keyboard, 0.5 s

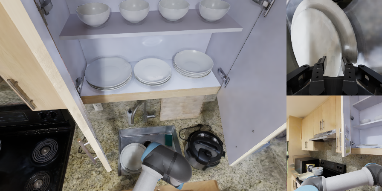R 14 1382 455, -56 81 19, 76 59 -26, 32. Camera 1432, 0 75 66, 100 0 0

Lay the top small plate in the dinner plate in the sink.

> d16 r9 s5
